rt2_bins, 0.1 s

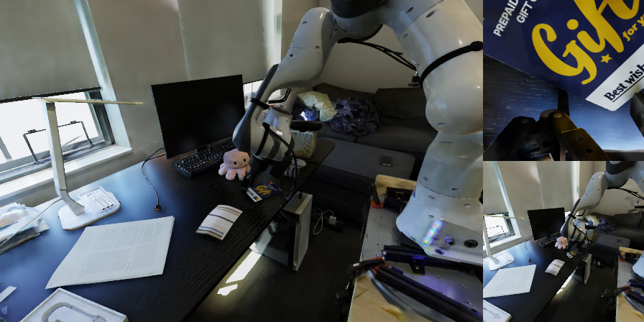R 560 -31 12, 38 5 -93, -7 100 2, 54. Camera 152 619 502, 50 -75 -43, -84 -53 -5

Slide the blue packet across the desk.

0 126 127 127 127 128 127 99
